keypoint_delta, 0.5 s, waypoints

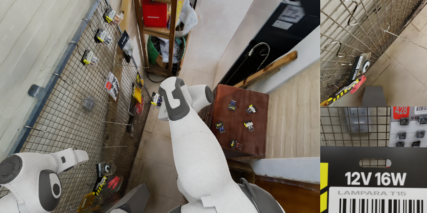R -12 791 290, -67 73 16, 26 2 97, 41. L -382 718 -20, 0 100 -2, 89 0 45, 78. Camera 1219, -2 95 32, 100 2 0

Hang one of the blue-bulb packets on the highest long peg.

R394492477466454505457451498
